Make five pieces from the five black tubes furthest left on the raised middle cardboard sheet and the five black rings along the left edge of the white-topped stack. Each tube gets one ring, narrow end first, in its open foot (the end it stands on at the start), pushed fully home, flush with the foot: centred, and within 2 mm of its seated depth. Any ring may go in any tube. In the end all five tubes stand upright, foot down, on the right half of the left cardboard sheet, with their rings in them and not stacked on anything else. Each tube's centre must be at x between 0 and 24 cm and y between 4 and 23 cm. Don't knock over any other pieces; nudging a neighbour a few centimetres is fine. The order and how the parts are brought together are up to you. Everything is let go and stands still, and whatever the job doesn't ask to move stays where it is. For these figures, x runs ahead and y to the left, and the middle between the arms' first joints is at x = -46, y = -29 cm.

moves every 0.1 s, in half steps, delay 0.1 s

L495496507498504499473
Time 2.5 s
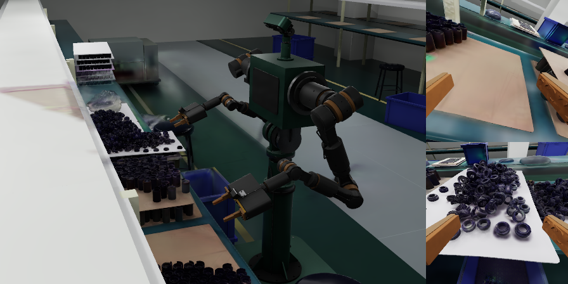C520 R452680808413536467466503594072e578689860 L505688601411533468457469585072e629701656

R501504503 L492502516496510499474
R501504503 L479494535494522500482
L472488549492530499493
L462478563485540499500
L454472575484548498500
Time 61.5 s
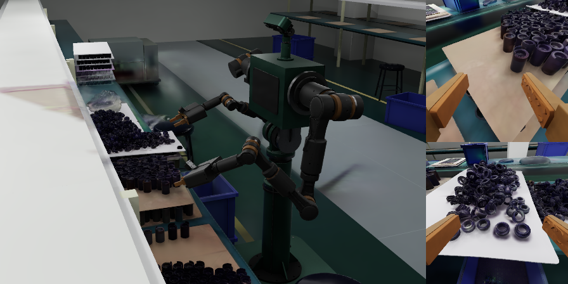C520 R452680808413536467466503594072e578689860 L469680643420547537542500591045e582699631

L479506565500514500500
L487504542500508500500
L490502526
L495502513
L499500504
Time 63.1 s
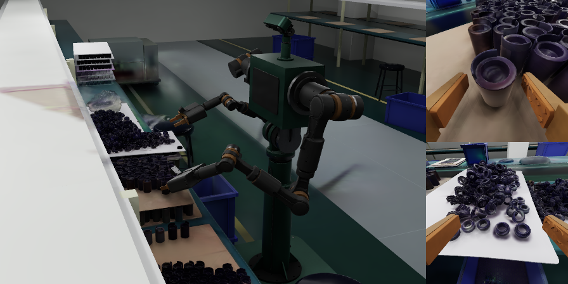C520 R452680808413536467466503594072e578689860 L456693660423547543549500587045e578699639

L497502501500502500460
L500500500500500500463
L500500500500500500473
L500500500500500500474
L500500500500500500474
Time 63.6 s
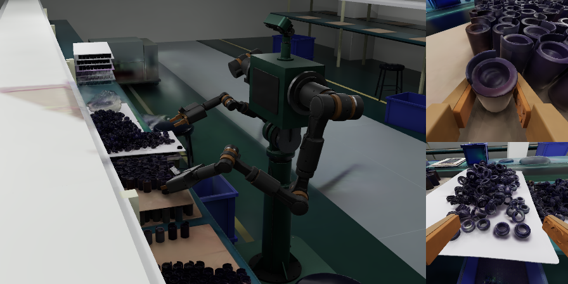C520 R452680808413536467466503594072e578689860 L455693661423547544549500587026e577699639

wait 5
L500486500
L500470500
L498438499
L498412499
L498412518
L500424534499504502490
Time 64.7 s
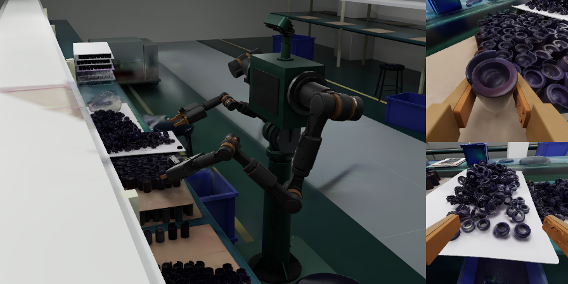C520 R452680808413536467466503594072e578689860 L455680661423547543549500587026e570696639

L503454573498510499490
L502478605496512501490
L508494631496514499490
L508498641497516497490
L509498646497516497490
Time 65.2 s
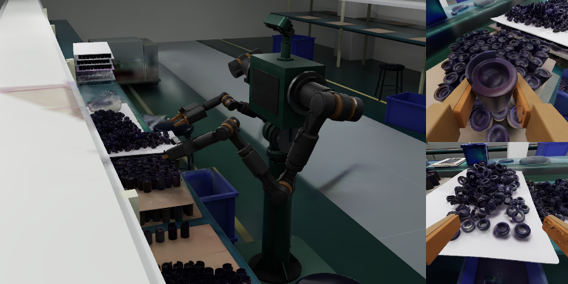C520 R452680808413536467466503594072e578689860 L456671686428549549558503582026e562692649

L510496644496516499490
L510496644496516499490e479480552
L510498644494516498490
L510498644494516498490
L508496643497516497490
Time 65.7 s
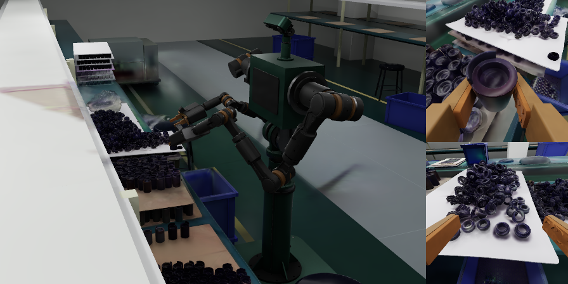C520 R452680808413536467466503594072e578689860 L459672724437553557569504572026e557688665

L508496641497516497490
L509496639494516498490e489458583
L508496626496514499490e496458582
L508494613499512497490
L506510579498508499490
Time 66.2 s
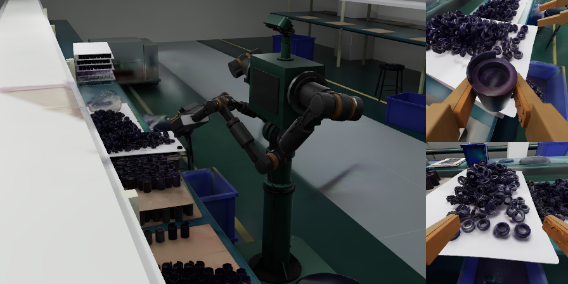C520 R452680808413536467466503594072e578689860 L461672759446557563578505562026e554678683

L501524556498506499490
L499530527e513496522
L498524510e518502519
L501512504
hold
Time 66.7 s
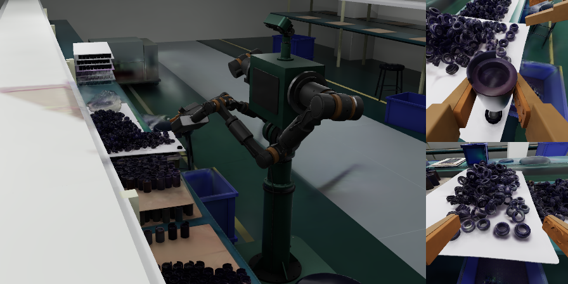C520 R452680808413536467466503594072e578689860 L461677769449558564580506559026e555676689

hold
hold
L502510490
L505518481
L507524481
L505528485
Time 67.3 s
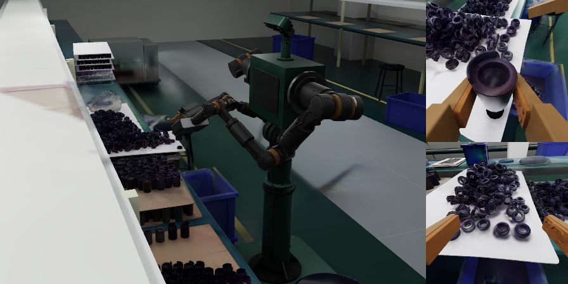C520 R452680808413536467466503594072e578689860 L461679767449558564580506559026e556677688

L503530491e526514510
L502530494e526510516
L503524497
L501520496
L501518498
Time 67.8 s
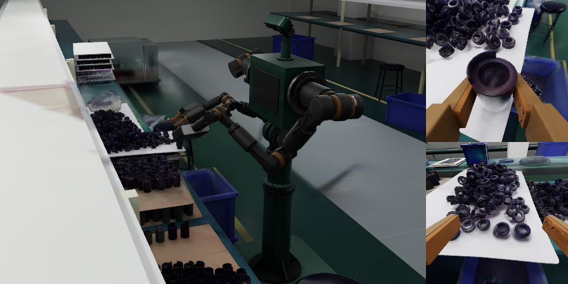C520 R452680808413536467466503594072e578689860 L462685765449557564580506559026e560680688

L501520498e516504510
L501518496e519504513
L503518499
L502510501
L503504499
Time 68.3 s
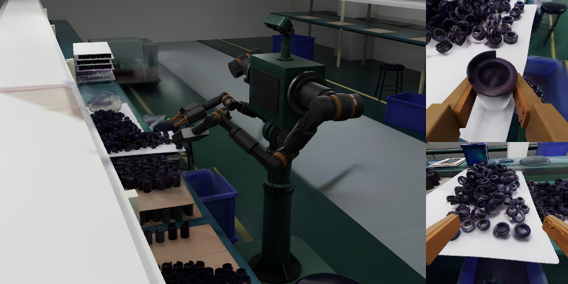C520 R452680808413536467466503594072e578689860 L462688765448556565580506560026e563681689

L500492500
L499480502
L498466506
L497456509
L493448514
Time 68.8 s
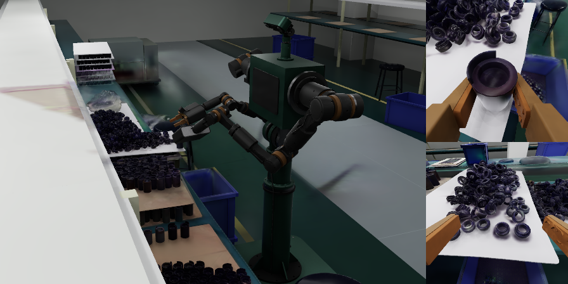C520 R452680808413536467466503594072e578689860 L462686765449558564580505559026e562680690

Re500500500 L494468511e483486505
L493466512
L493470512
Re500500500 L495482507e484492492
L496486505
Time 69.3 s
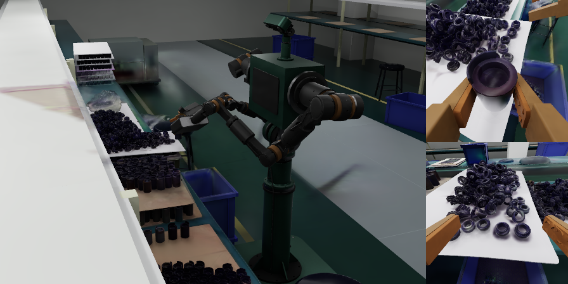C520 R452680808413536467466503594072e578689860 L460677768449558564580505560026e558675693

L497494501
hold
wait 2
L506498489500498500490
L512496479500496500490
L524492451501492503490
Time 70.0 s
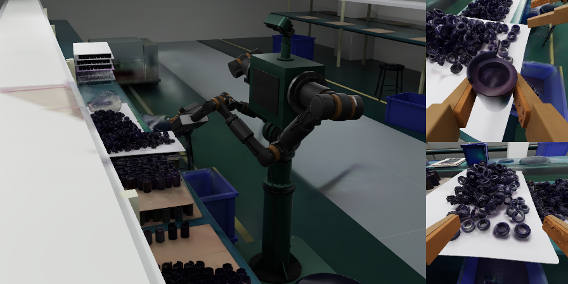C520 R452680808413536467466503594072e578689860 L461675767448558563580505560026e557676691

L535494426501488503490
L539498399502484501490
L537498379504482501490
L528502370504482501490e554542479
L520504369504482501490e548532483
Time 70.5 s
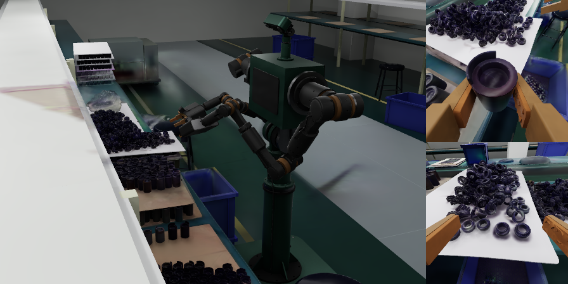C520 R452680808413536467466503594072e578689860 L469673742439555557571506570026e567686684

L518504368504480501490
L519504366501480503490
L517504366503482503490
L517504366504482501490
L515504363502480501490e520518469
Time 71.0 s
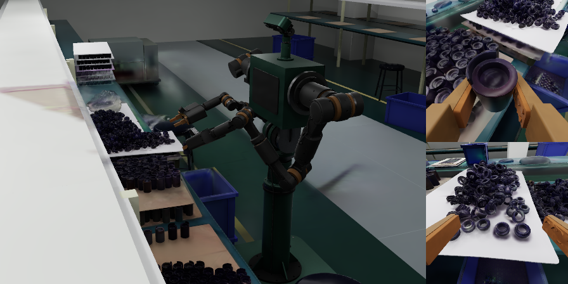C520 R452680808413536467466503594072e578689860 L474673707429552547557505582026e576694677

L515500365501480503490
L517500366503480503490
L517502364503480503490
L517502364501480503490
L517502364502480501490
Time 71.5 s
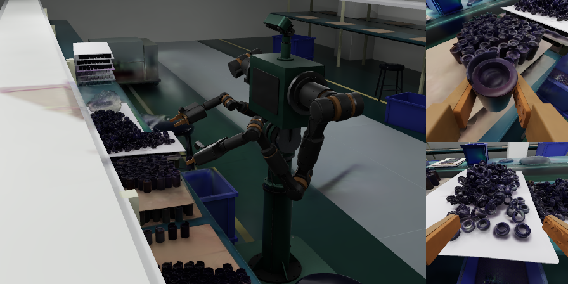C520 R452680808413536467466503594072e578689860 L478674671420550534541503591026e580698666

L515500363502480501490
L516500361501480503490e514512420
L516500361501480503490e520510416
L519502360501480503490
L516510372501480503490
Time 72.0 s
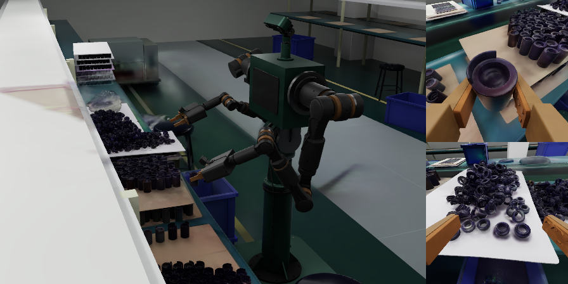C520 R452680808413536467466503594072e578689860 L483675635415548521525501597026e584701649

L515522382501480503490
L512554415502488501490
L510584442
L508602471
L504604489
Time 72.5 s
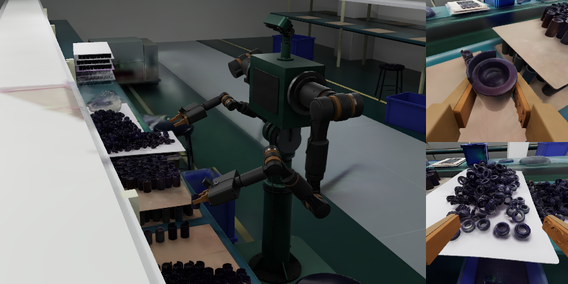C520 R452680808413536467466503594072e578689860 L485686612412545512514501599026e595702641

L504586501
L504568501
L502548501e531502503
L502536501e526500499
L502526501
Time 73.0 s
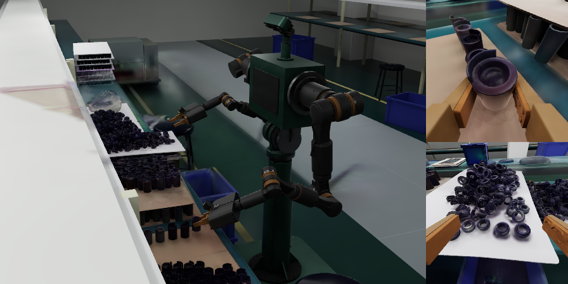C520 R452680808413536467466503594072e578689860 L485704611412546512514500599026e605703645

L502520501
L500512500
L500504500
hold
hold
